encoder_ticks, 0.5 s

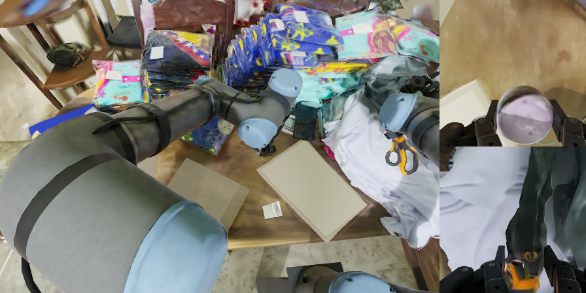R joints -110 -89 -121 -48 89 -44, 415 -600 171, 20 -9 -97, 38 -91 16, 41. L joints -127 -123 -88 -59 90 -131, 452 -206 63, 0 0 -100, 100 5 0, 53. Camera 77 -3 766, 48 -8 -87, -9 -100 4
802,1036,677,1507,3064,1550,41,602,646,1049,1373,3074,560,53

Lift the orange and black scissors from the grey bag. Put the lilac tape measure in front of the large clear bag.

935,1171,654,1392,3117,1538,20,703,843,799,1425,3072,729,30
